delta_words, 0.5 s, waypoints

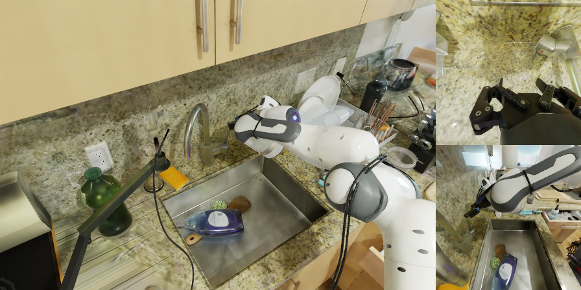R 82 702 939, -46 55 69, -84 -1 -54, 89. Camera 867, 0 67 75, 100 0 0

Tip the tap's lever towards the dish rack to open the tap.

R right 16 up 39 near 36 tipnear 1 tipright 1
